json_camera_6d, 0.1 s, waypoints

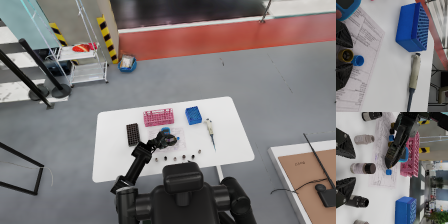R 128 364 1347, -27 -59 76, 95 -27 13, 34. L 54 211 1471, 76 -11 64, 51 72 -47, 29. Camera 1366, -3 -54 -84
{"right": {"position": [0.128, 0.364, 1.347], "rotation": [-0.122, -0.759, -0.639, 0.954, -0.267, 0.135], "gripper": 0.034}, "left": {"position": [0.054, 0.211, 1.471], "rotation": [0.409, -0.684, -0.604, 0.507, 0.721, -0.473], "gripper": 0.029}}

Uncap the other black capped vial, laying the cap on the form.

{"right": {"position": [0.128, 0.365, 1.349], "rotation": [-0.123, -0.761, -0.637, 0.954, -0.268, 0.136], "gripper": 0.035}, "left": {"position": [0.055, 0.212, 1.470], "rotation": [0.410, -0.687, -0.600, 0.508, 0.718, -0.475], "gripper": 0.028}}
